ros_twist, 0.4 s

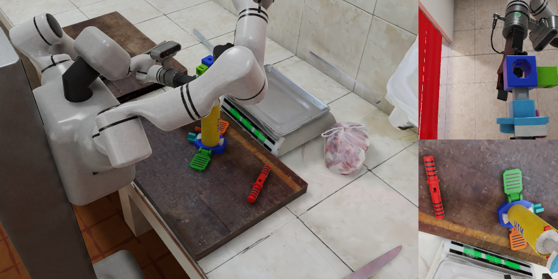R 382 -109 342, 17 31 -93, -45 87 21, 37. L 366 -2 260, 15 -95 27, -99 -16 -1, 16. Camera -221 -833 1010, 42 60 -68, 82 -58 0

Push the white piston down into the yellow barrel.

right_twist: {linear: {x: 0.000, y: 0.000, z: 0.000}, angular: {x: 0.00, y: 0.00, z: 0.00}}
right_gripper: {position: 0.037}
left_twist: {linear: {x: 0.001, y: 0.000, z: -0.028}, angular: {x: 0.00, y: 0.00, z: 0.00}}
left_gripper: {position: 0.000}
